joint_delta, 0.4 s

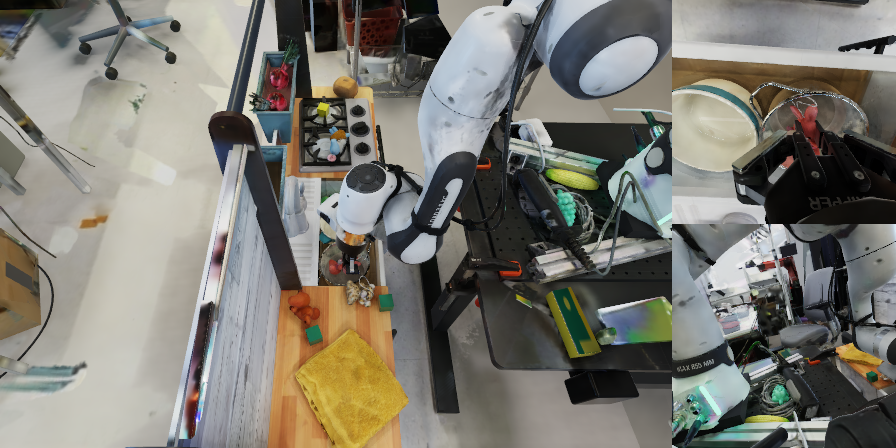R joints 4 71 0 -98 -5 174 2, 584 48 -48, 8 1 -100, -11 99 0, 21. Camera 589 478 815, 3 -54 -84, -100 -5 0

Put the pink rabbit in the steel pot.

R497502503504502494508480
